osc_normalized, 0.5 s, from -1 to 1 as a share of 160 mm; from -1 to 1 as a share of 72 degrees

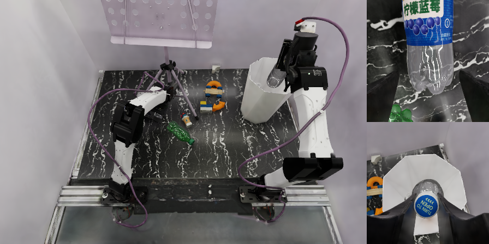R 409 -350 411, 88 -29 -37, -29 -96 6, 28. L 414 181 51, 26 51 -82, 96 -23 16, 92. Camera -182 25 950, 51 2 -86, 0 -100 -2

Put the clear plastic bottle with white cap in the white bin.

[0.208, -0.163, -0.674, 0.038, 0.164, -0.044, 1.00, -0.019, 0.021, -0.062, 0.001, 0.013, 0.002, -1.00]
